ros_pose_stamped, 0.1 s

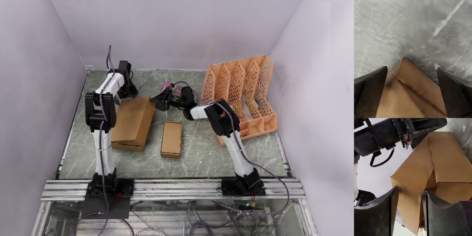R 420 132 111, 24 97 -2, -1 -2 -100, 39. L 477 293 50, 29 23 -93, 54 -84 -4, 85. Camera -186 43 943, 52 -4 -85, -1 -100 4
right_pose: {position: {x: 0.4204, y: 0.1324, z: 0.1105}, orientation: {x: -0.708, y: 0.085, z: -0.083, w: 0.696}}
right_gripper: {position: 0.0395}
left_pose: {position: {x: 0.4774, y: 0.2931, z: 0.0495}, orientation: {x: -0.943, y: -0.273, z: -0.176, w: 0.072}}
left_gripper: {position: 0.0846}

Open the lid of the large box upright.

right_pose: {position: {x: 0.4248, y: 0.1326, z: 0.1156}, orientation: {x: -0.711, y: 0.087, z: -0.074, w: 0.694}}
right_gripper: {position: 0.0372}
left_pose: {position: {x: 0.4805, y: 0.2978, z: 0.0506}, orientation: {x: -0.945, y: -0.271, z: -0.174, w: 0.061}}
left_gripper: {position: 0.0837}
